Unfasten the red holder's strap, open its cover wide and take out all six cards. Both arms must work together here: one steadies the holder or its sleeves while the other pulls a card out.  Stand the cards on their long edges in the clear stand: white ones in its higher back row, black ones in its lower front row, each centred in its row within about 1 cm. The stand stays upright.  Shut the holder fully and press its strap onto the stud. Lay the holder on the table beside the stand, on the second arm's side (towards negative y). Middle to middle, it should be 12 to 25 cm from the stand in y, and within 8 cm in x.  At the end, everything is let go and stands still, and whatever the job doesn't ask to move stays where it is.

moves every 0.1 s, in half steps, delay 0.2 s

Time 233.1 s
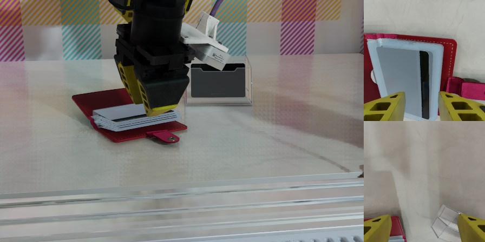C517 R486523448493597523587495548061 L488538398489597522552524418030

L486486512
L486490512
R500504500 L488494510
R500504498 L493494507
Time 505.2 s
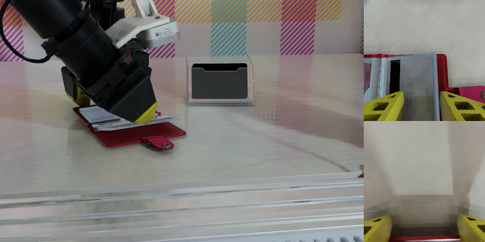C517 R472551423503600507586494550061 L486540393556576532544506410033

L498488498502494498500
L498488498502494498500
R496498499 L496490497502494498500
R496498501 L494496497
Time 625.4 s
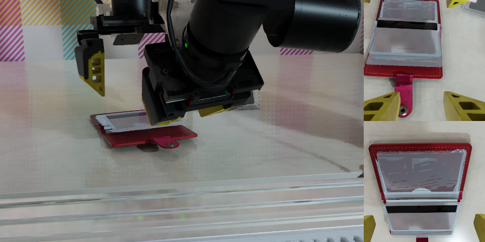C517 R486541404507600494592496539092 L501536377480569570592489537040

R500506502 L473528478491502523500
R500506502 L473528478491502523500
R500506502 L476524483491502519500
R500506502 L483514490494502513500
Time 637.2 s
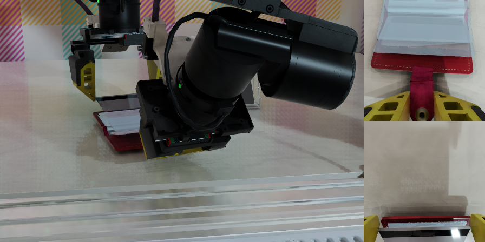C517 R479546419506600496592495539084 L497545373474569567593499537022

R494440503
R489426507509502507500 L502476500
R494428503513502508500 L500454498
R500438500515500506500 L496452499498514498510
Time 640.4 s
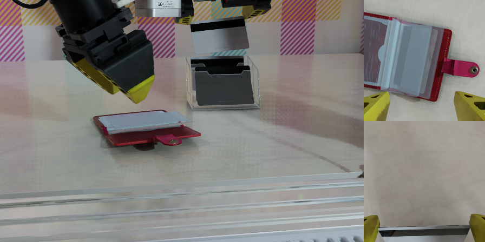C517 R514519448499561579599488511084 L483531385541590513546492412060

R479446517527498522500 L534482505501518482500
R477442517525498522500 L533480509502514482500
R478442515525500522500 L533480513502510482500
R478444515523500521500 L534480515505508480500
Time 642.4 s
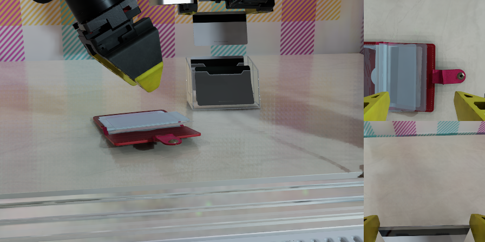C517 R513516451494549587599496510084 L487529386550586507534488407060

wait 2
R497512495 L501508506491500505500
R495524491 L502514514483500508500
R496538487 L503518519476502511500
R502554486 L502520512472506510500
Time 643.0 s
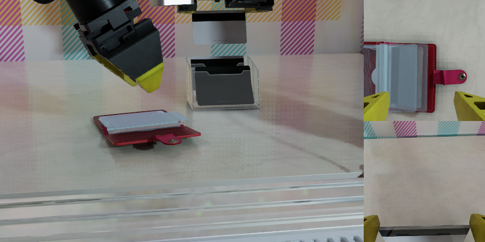C517 R513515451493548587599497510084 L488529388549587506535487407060

R506564487 L501520504468508510500
R504566488 L500520498466508509500
R503558492 L495514489473506508500
R503556492 L493516481477506505500
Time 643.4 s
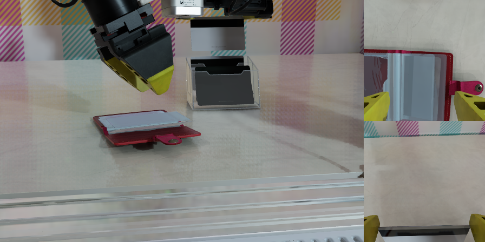C517 R513518449492547588599497511084 L490532395545589498535480409060

R505552493 L491518477479506503500
R505552493496504497500 L493522481479506503500
R505552493494504497500 L496518483484504502500
R505552493494504497500 L497510481486504500500
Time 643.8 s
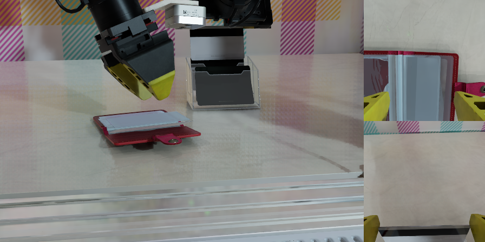C517 R512522448492546588599497511084 L490536396543590490534473410060

R507552491494504497500 L497502479488502500500
R507552491492504497500 L497500481490502501500
R507552491492504497500 L497502481490502501500
R507550493492504499500 L497502481490502501500
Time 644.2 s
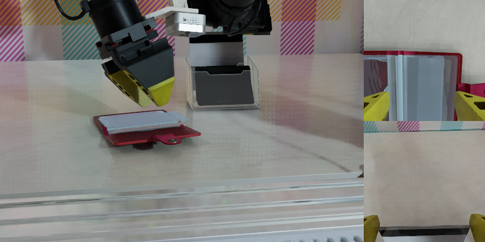C517 R512524448492546588599496511084 L490537397543590488534472410060

R507548493492504499500 L496502483492502501500
R509546493492502497500 L496500487494502501500
R509542493492502497500 L497500494
R509542493492502497500
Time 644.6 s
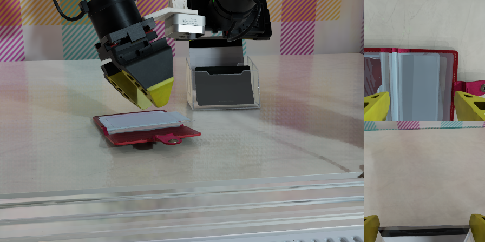C517 R512525447492546588599497511084 L490537395543589485533469411060

R507540493492502497500
R507540493492502497500
R507536495492502497500
R505522497
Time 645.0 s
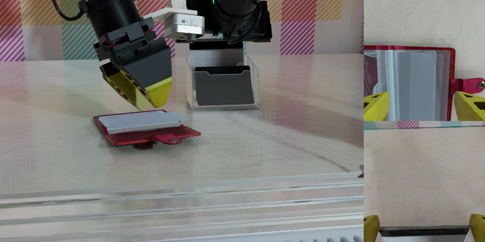C517 R513527447492547588599496511084 L489537394542589484533468411060

R500508498
hold
hold
R500508498
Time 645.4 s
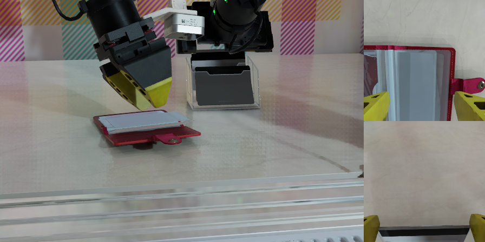C517 R513530447493549587599496510084 L489537394542589484533468411060

R501512496
R501510496
R500506498
R498500500502500500514
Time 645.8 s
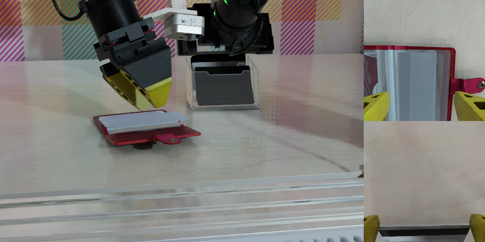C517 R514531446494549587599496509084 L489537394542589484533468411060

R498500500502500500510
R498500500502500500506
hold
hold
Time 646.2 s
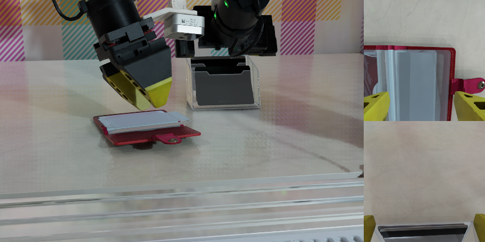C517 R514531446494549587599496509092 L489537394542589484533468411060

hold
hold
hold
R502482500
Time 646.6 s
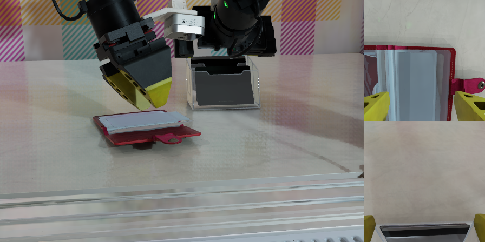C517 R513531446493549587599497510092 L489537394542589484533468411060

R500464498
R500440514486496498500
R498416532472494496500
R493416533474492500500
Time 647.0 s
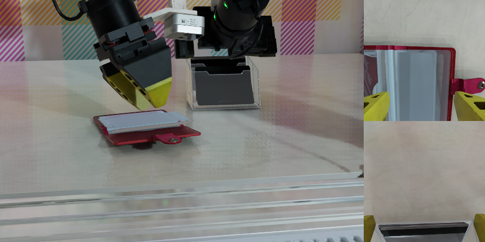C517 R514531446494549587599495510092 L489537394542589484533468411060

R499444522468492498478
R504486499459488490478
R501500496451486489488 L500504500
R498498502451486491500 L500508502
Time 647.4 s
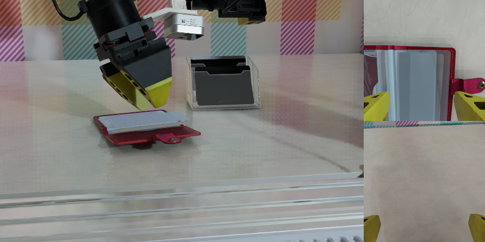C517 R511520452493556582599496511077 L489537394542589484533468411060

R498508500447486491500 L500512502
R501518494445486488500 L500514502
R499516490443484488500 L499512504
R501512490443484488500 L499512506
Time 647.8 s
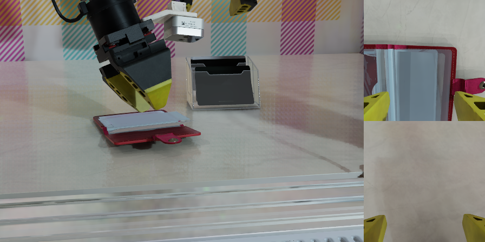C517 R509518455492570571599496515071 L489538394542589483533467411060

R493514477445482488490 L497514506
R487520462445482486490 L497514506
R481526449444480484494 L499514504
R477526446444478484500 L500512502
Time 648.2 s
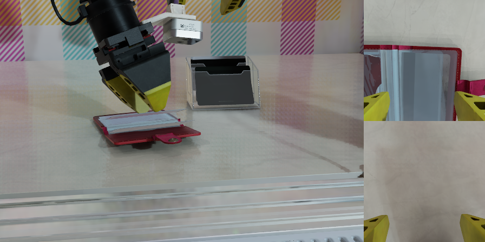C517 R506519457493584553598496521061 L489539396542589484533468411060

R479524447446480484500 L500510498
R484520443450480485500 L501508496
R488514442453482487500 L501508496
R498508445463486491500 L501508496
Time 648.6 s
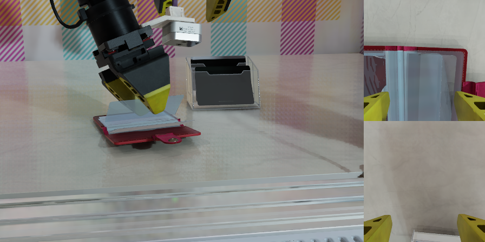C517 R500523456495593536596494527061 L489539396543589484533468411060

R501506448467486491500 L501508496
R501504452469488492500 L501506496
R494504459469488492500 L499506494
R492506458469488494500 L499504494
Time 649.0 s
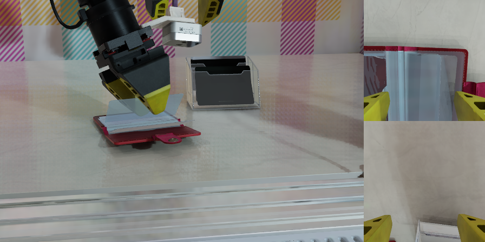C517 R499525453497596527595494530061 L489540396543589484533468411060

R494506455467486493500 L499504494
R502504454471488494500 L497504494
R506500456475490494500 L497504494
R512500459478492495500 L497504495
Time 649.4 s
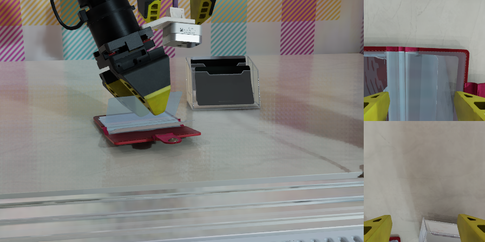C517 R495526453499598521594494534061 L489540397543589484533469411060

R509496465482492498500 L499502496
R507498467482494498500 L499500496
R506498469484494498500 L497500495
R506498473486494498500 L497500495
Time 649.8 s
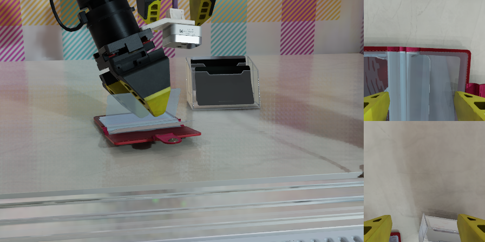C517 R496526451500598518594494535061 L489540397543589485533469411060

R507500477488496498500
R506500485492498499500
R503500492
hold
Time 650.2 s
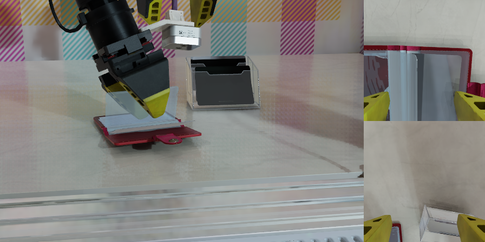C517 R497526447500599512593496537061 L488541396543589484533468411060

hold
hold
hold
hold
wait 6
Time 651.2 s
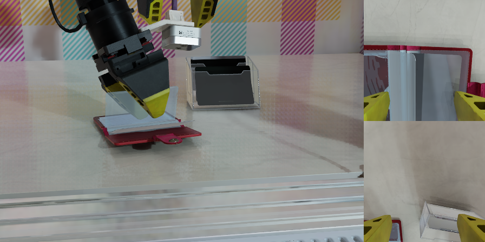C517 R497526447500599511593496538061 L488541396542589484533468411060

hold
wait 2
L501498506500500500491
L502498512500500500491
L502498514500500500486
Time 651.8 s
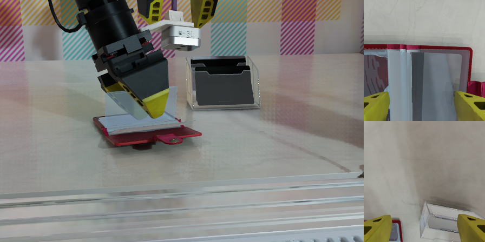C517 R497526447500599511593496538061 L488541396542589484533468411058

L501498518502500500491
L501494522512500504493
L500492526523500507500
L500488530533500511500
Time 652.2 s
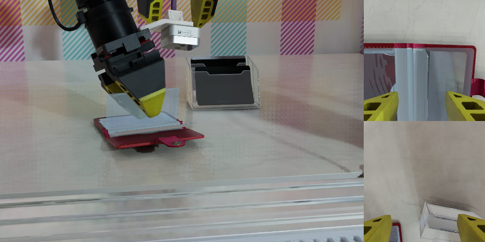C517 R497526447500599511593496538061 L488540396542589483533467412043

L499482534541500512500
L501472538549498513495
L502468547553498511495
L500466555553494511500
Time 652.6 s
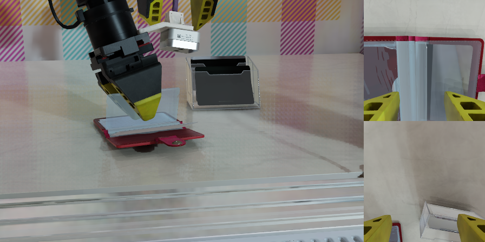C517 R497526447500599511593496538061 L486540395535593490533478408039

L498468558551494511500
L495470564549492509500
L495472566547492509500
L495474568544494506500
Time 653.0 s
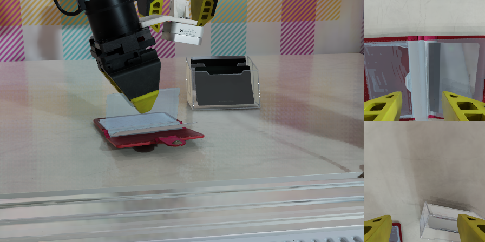C517 R497526447500599511593496538061 L486538397529596504532494405037

L496474570542494504500
L496480570536496501500
L496484572531498498500
L496492572523498495500
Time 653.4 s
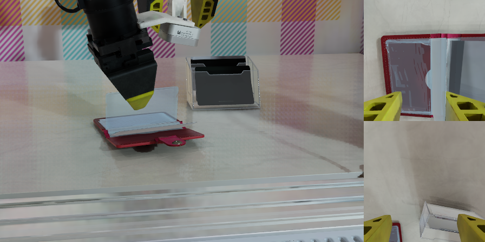C517 R497526447500599511593496538061 L483537402524596516533507406037

L494502574515496494500
L497512568509498495500
L506518561505500493500
L515508553505500491500
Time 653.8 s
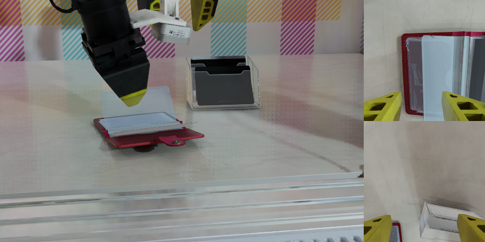C517 R497526447500599511593496538061 L480538406523596518534509407037

L520498547508500489500
L527468536512502490494
L529446524512502490494
R483504477498500498500 L532446500516502486482
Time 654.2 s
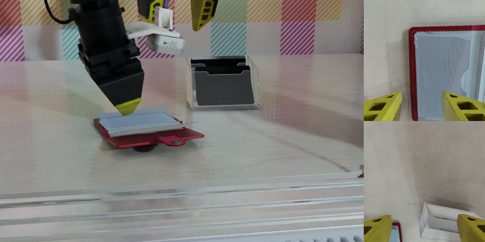C517 R497526447500599511593496538061 L479541409524596515535505406034

R466512453494500497500 L533448478521502481485
R468512453 L531456478521502481492
R460516442494500497500 L534464474521498477500
R458516440494504497500 L541468481524496473500
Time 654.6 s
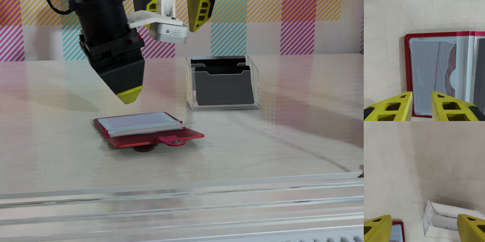C517 R493527442501600509592496539061 L481537403527595516531506405017

R468510457496506499500 L538470489524496475500
R463512450496504499500 L544462488526496471500
R460518442494506499500 L548458489529494468500
R468516453494506499500 L541462494526494471500
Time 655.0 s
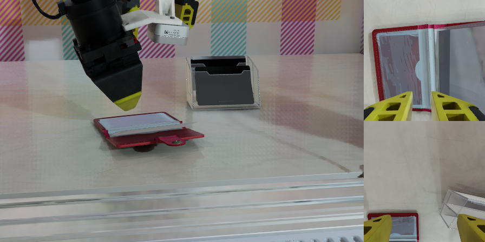C517 R488529434502600507592495540061 L482537396533593519530508405016

R471522445496504499500 L543466496526494471500
R479530445 L544470502526492473500
R488524456 L540474506523492477500
R479500463503506508500 L539470510525492477500
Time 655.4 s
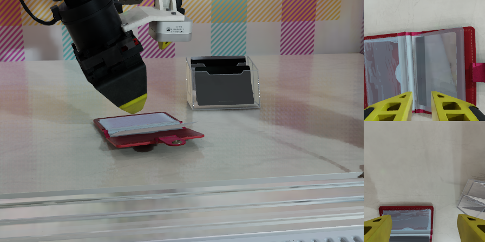C517 R485535425506600503591493540061 L485537388540589522529510405016

R471478474508506513500 L536468517527490478500
R476476472508506513500 L532468515525490477500
R477480475507504511500 L532468517525490479500
R481484479505504509500 L531466525523488481500
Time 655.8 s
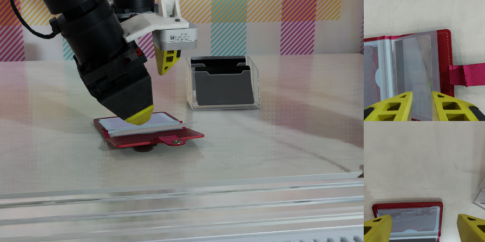C517 R484539419507600503592492539061 L487538383544587523528511405016

R486484486505504509500 L529470526523488481500
R491484489505504509500 L527474526521488481500
R496484487503502508500 L525478526521490483500
R493482489505502509500 L529476526521490483500
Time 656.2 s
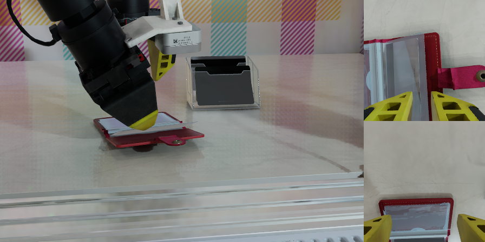C517 R483541416507600503592492539061 L488539381546586525528512405016

R491482489505502509500 L531476527521490481500
R489480490505502509500 L529476526519490482500
R489476494505502509500 L524474530518490484500
R488474498503502508500 L524472532516490484500
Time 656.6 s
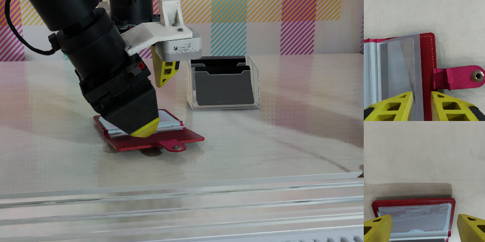C517 R484543414507600503592493539061 L489541380547584526528513405016

R490472499503502508500 L522472531516490486500
R490472499503502506500 L520474529516490486500
R490472499503502506500 L520474529516490486500
R492474499503502506500 L518476527514492488500
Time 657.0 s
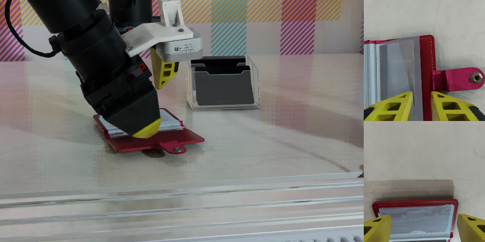C517 R483543414506600504592493539061 L489540381548584527529514405016

R492482499 L517476523512494490500
R494490499 L514480516509496491500
L510486512507498493500
L507488507505500495500
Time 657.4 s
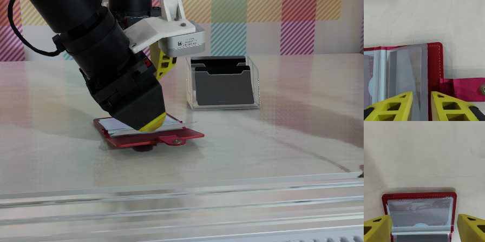C517 R482539414503600505593495538061 L490539383549581532533517407016

L504492503
hold
L498502498
L496506497
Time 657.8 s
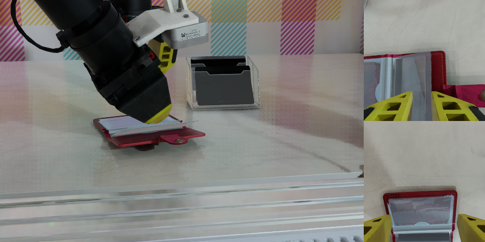C517 R482539414503600505593495538061 L492537384552578535534519408016

L496506497
L498504498
L498504498
hold
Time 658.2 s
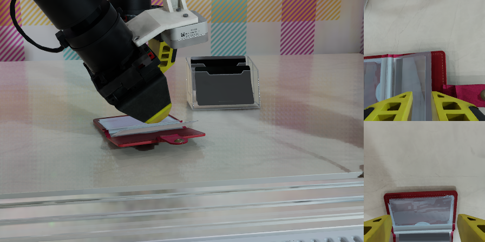C517 R482539414503600505593496538061 L492537384551578535534519408016

R502504500
R502504498
R502504500
R502504500
hold
R502504498
hold
R501522492500498498500 L498502498
R502536486500496498500 L499500496500498502500
R502546482 L499500494
R504546484 L501502490
R501538492 L501506490
R500528498 L499506492
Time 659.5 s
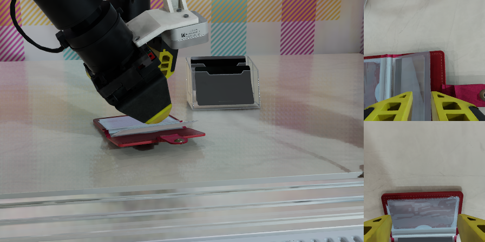C517 R482543412503600505592495539061 L492537383552578535533519408016

R504526499 L499508496
R504528499 L500508498
R507532495 L502510498
R507530495 L502510500
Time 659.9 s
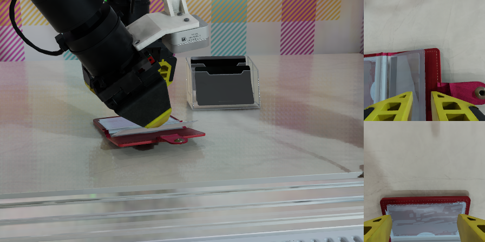C517 R481546412502600506592496540061 L491538382551579534533519408016

R507530495 L504510503
R508530497 L503508506
R508532497 L503508506
R511530495 L503508506
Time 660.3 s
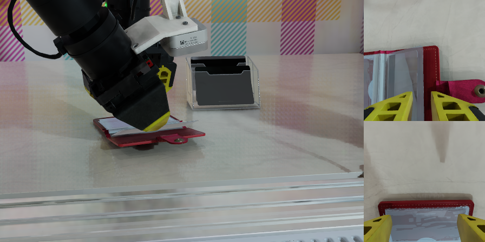C517 R481547412501600506592496540061 L491539382551579534533519408016

R511528495 L501506504
R511526495 L501506504
R511524495 L501506504
R511524495497500495500 L501506504
